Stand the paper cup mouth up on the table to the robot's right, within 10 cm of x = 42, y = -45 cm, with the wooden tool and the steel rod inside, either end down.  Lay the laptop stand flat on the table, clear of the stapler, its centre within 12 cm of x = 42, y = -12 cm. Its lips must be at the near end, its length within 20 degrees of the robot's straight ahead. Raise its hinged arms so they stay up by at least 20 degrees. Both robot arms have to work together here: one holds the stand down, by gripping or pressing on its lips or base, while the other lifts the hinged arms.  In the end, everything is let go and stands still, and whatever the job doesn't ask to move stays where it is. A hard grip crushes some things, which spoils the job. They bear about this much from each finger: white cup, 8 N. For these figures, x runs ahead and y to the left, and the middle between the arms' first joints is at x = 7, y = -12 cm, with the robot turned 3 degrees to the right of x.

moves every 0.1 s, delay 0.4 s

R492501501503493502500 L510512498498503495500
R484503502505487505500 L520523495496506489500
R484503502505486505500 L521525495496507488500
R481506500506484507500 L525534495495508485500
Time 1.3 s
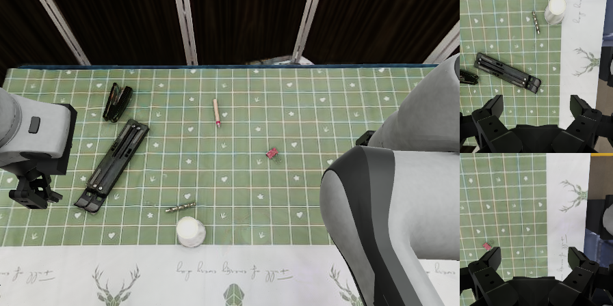C568 R554642293500600499497499400085e553556175 L429637299500600505499505400085e427557177

R480507500507482508500 L528538497495509483500
R481508499507483508500 L527537498496509484500
R479508499507482508500 L529540498495510483500
R478508499508481508500 L530542497495510482500
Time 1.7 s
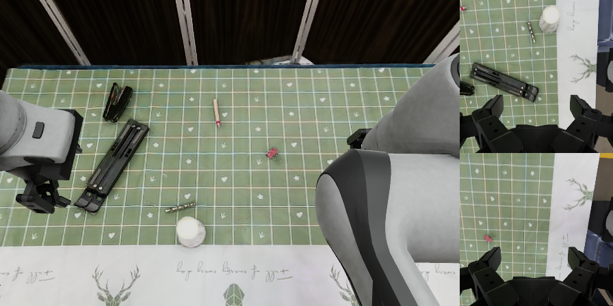C568 R550641294496600503511503401085e555557174 L434643297510599500493501400085e424556179

R479507499507483508500 L528539498495509484500
R479508499507482508500 L528541498495509484500
R478508499508481508500 L529542498495510483500
R480507499507483508500 L526539499495509484500
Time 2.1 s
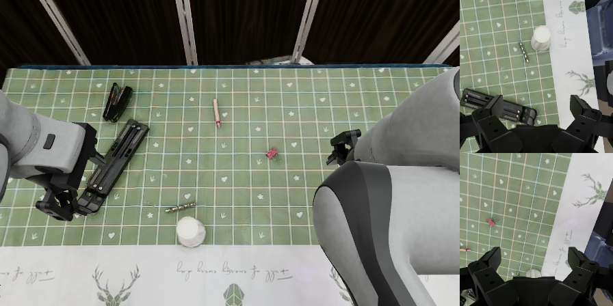C568 R544643295489599508527510404085e559558172 L442653295526596494483498401085e421554185

R479507499507482508500 L526542498495509484500
R478507499508481508500 L527544498495509484500
R479507499507483508500 L524541499495508485500
R478507499507482508500 L524544499495509485500
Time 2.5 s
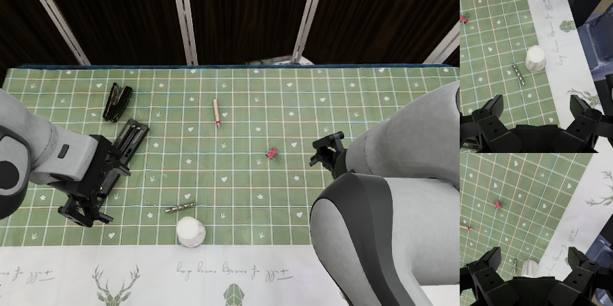C568 R539644295481598511542518411085e564559171 L451662293541590486473497404085e418551196

R478507499507481509500 L525545500495509485500
R480507499507483508500 L522541502495509486500
R477508499508481509500 L522543502495509486500
R474508500509479509500 L523544502494510485500
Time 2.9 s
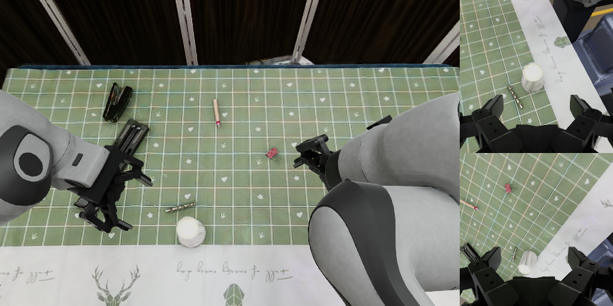C568 R534644296474596513554525420085e568559172 L458671291553582478466497406085e419549208

R471509500509476510500 L521539501494509486500
R470509500510475510500 L517535502494508489500
R470509501510474510500 L510526504496506493500
R470510502510474510500 L506516505497504495500
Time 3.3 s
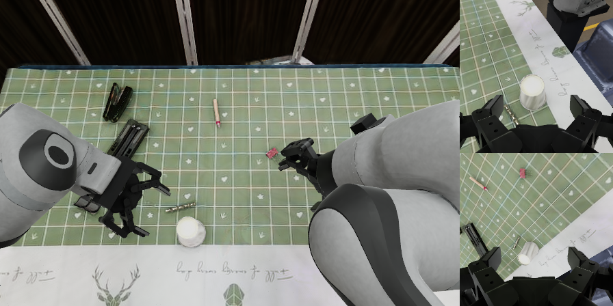C568 R526645296463592514567536435085e575559174 L466682289563571470457500410085e425550226

R470511503509474510500 L504508505498502497500
R471511503509475510500 L504504504499501497500
R480510503506482507500 L504502503
R482508504506484506500e504493526 L504502502
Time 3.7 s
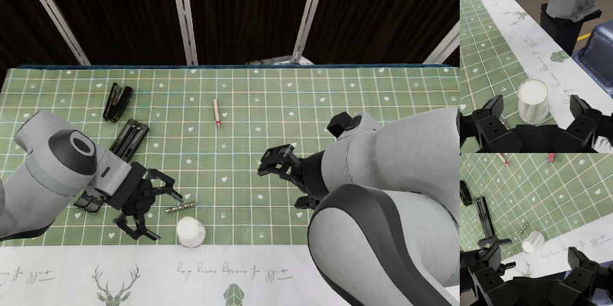C568 R518646296451587511577549458085e582560180 L468689289565566463451499413085e431552238

R484506506506485505500 L502503501
R485505507506486505500 L501504501
R487505507505488504500 L500503501
R489505506504490503500
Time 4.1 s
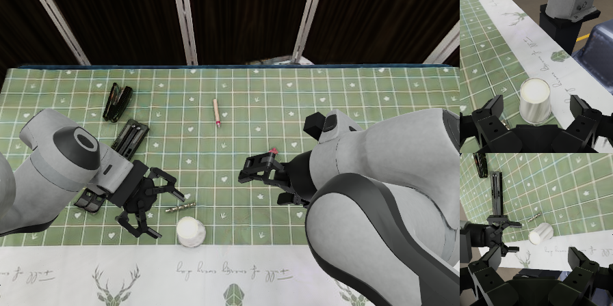C568 R511648295444582507579556476085e586559186 L469689289566565463451500413085e432553240

R490505506504491503500
R490505506504491503500
R489505506503491503500
R490505506503491503500
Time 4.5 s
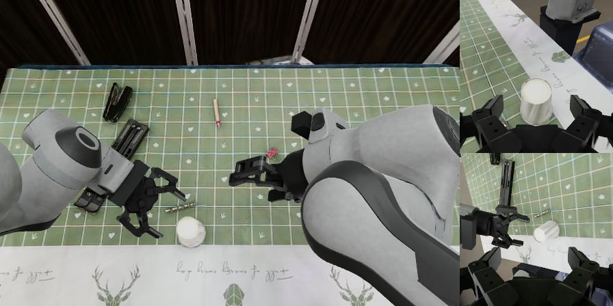C568 R507649296439579503579561490085e588558191 L469690290567564462451500413085e433553242

R493505505502494502500
R496505505501496501500
R498504504
R499503504
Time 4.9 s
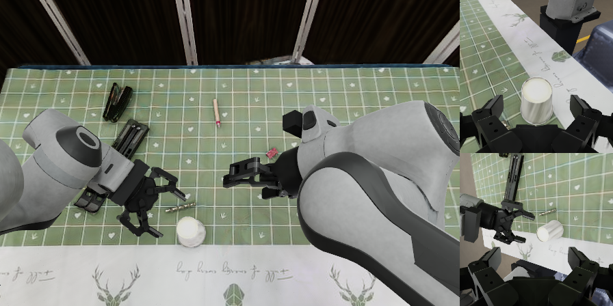C568 R504649296437577500577563498085e589558194 L469690290567564462451500413085e433553242

R499503503
R499503503
R499503503
R500503502
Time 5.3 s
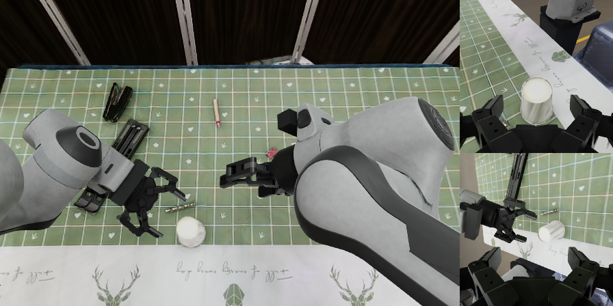C568 R504649296436577500577564500085e588557196 L469690290567564462451500413085e433553242

R500501502
R500500501
hold
hold
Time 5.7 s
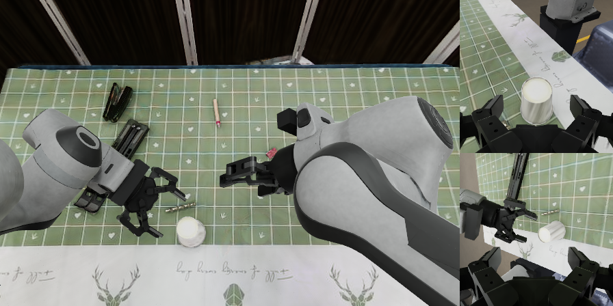C568 R504650297436577499577564501085e588557197 L469690290567564462451500413085e433553242

hold
hold
hold
hold
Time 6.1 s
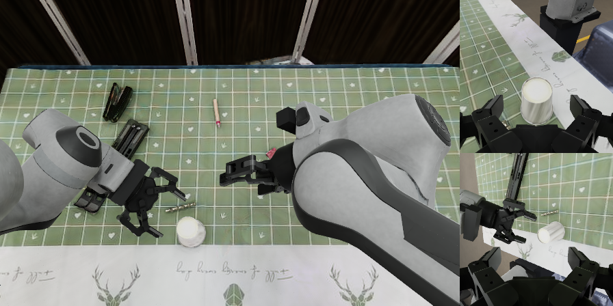C568 R504650297436577499577564501085e587556198 L469689290567564462451500413085e433553242

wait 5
L508509495
L517519490
L524526486
L524532486
L519532488
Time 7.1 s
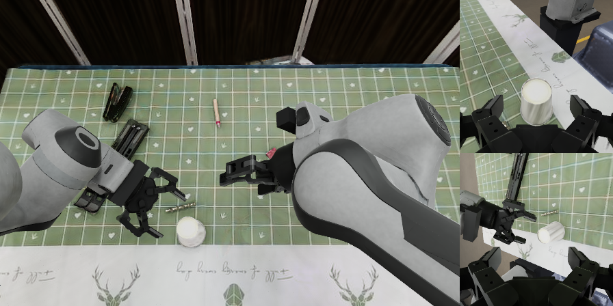C568 R504650297436577499577564501085e587556198 L470690289567563462451500413085e434553242

L515531492502501502500
L511528495502501502500
L508525497502501502500
L507522498502501502500
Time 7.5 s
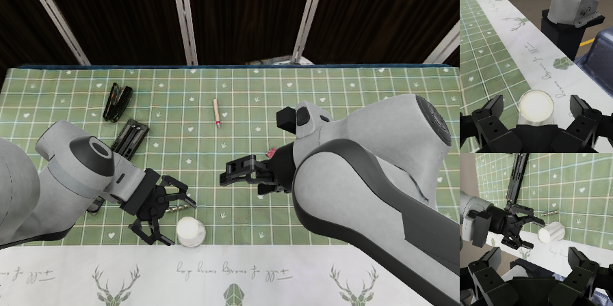C568 R504650298436577499577564501085e588557198 L477693285568562462452500412085e436554243

L506520499502501502500
L505519499502502502500
L505519499502502502500
L505519499502502502500
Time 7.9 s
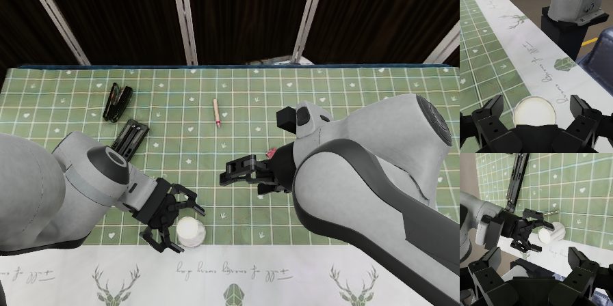C568 R504650298436577499577564501085e588557198 L481698282569562462452499412085e439555246

L504518500502501502500
L502517500502501502500
L501515501502501502500
L500514502502502502500
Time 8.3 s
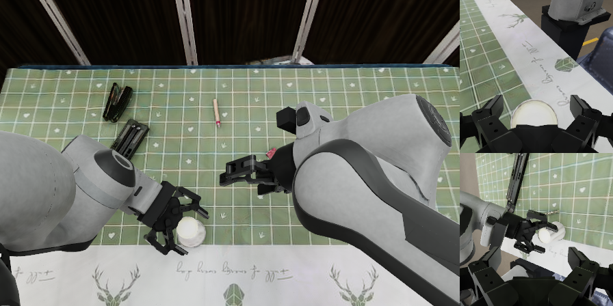C568 R504650297436577499577564501085e588557198 L483699281568562462452499412085e440556247

L499513502502502502500
L499513502502502502500
L500511502
L501508503
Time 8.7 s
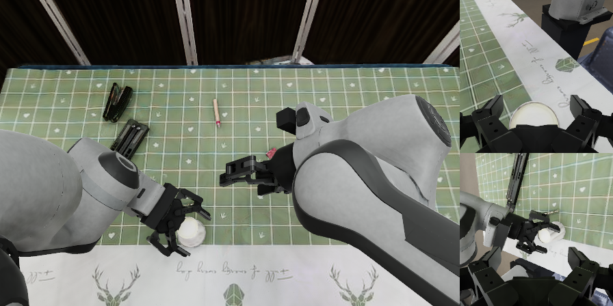C568 R504650297436577499577564501085e588557198 L483700281568563462452499412085e441556248

L501505503
L500502504
L500499503
L500498502
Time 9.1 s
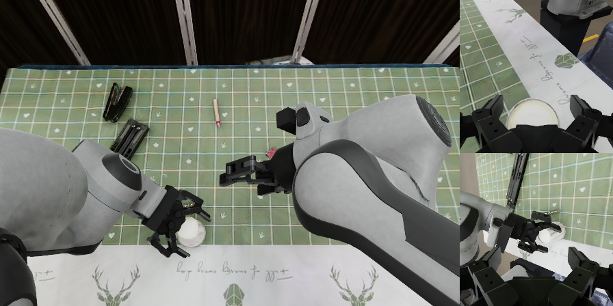C568 R504650297436577499577564501085e588557198 L483703281567564462451500413085e442557249

L500498500
L499498499
L499498499
L499498499
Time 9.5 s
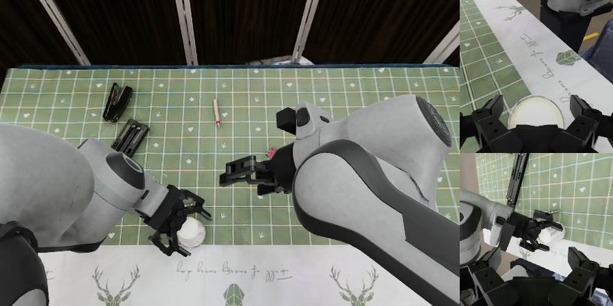C568 R504650297436577499577564501085e588557198 L483704282566564462451500413085e443558250

L499498499
L499498499
L500498499
L500498499
L500498498
L500498498
L500498498500500500464
L500498498500500500464
L500498499500500500468
L500498499500500500478
L501498499500500500487
